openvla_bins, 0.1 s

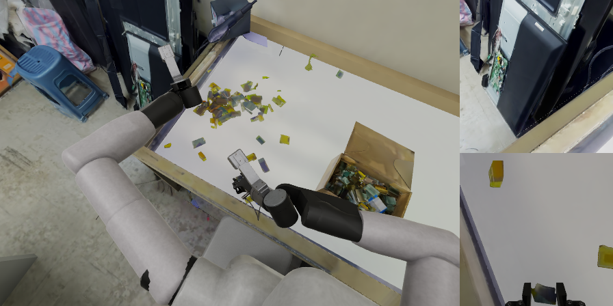R 34 89 751, -34 -16 93, 81 -54 21, 25. L -208 -256 879, -29 -28 92, 90 -41 16, 27. Camera 747, 1 -35 -94

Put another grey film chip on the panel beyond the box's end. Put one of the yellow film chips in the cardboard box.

129 127 122 126 129 128 0 128 128 121 126 128 130 0
